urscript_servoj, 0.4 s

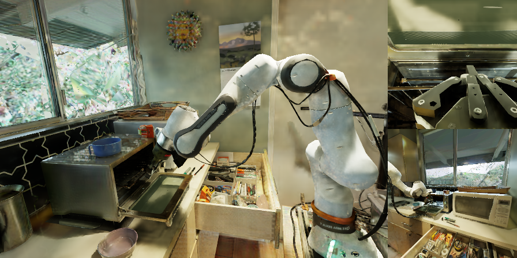R joints 20 11 -12 -124 8 169 -6, 689 94 133, 55 8 -83, -13 99 1, 0. Camera 193 758 508, 37 -90 -22, -93 -37 -5
servoj([0.3539, 0.1846, -0.2112, -2.1574, 0.1313, 2.9520, -0.1048])
rq_move(255)

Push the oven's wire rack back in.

servoj([0.3337, 0.2721, -0.1883, -2.0225, 0.1575, 2.9258, -0.1269])
